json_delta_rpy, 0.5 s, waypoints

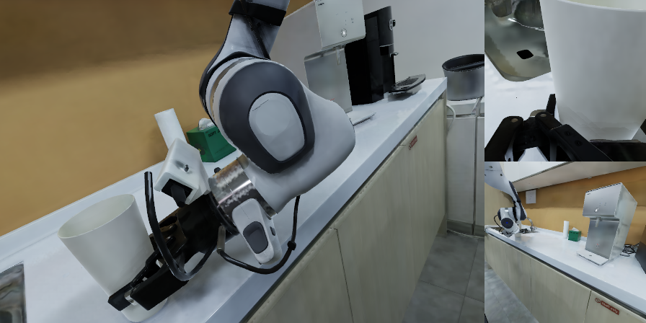R 546 436 49, 53 78 -34, 83 -56 1, 72. Camera 205 457 254, 75 -58 -32, -66 -70 -27

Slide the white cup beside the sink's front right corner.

{"arm": {"position": {"x": 1.6, "y": 0.3, "z": 1.2}, "rotation": {"roll": 0.3, "pitch": 0.4, "yaw": -0.4}, "grip": 0.37}}
